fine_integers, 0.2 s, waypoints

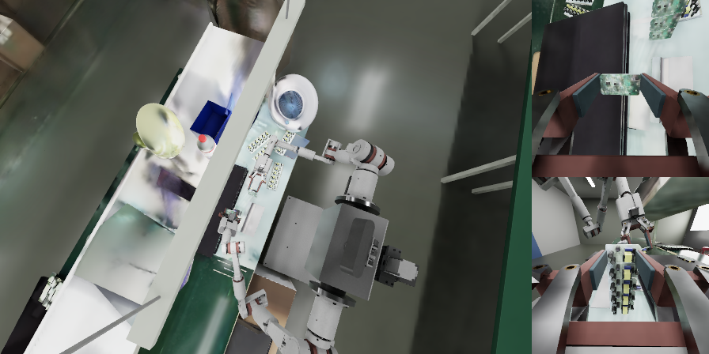R 438 -143 177, 0 100 1, 100 0 0, 41. L 508 21 157, 26 -50 -83, -96 -5 -27, 53. Camera 292 60 1418, 8 -23 -97, -93 -36 0
43756,-14276,17698,-12032,-12055,-12096,4104,50843,2066,15725,19972,-20337,8341,5277

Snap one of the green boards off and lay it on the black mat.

43755,-14270,17706,-12029,-12053,-12097,0,53144,6145,13339,21649,-22015,6044,1199
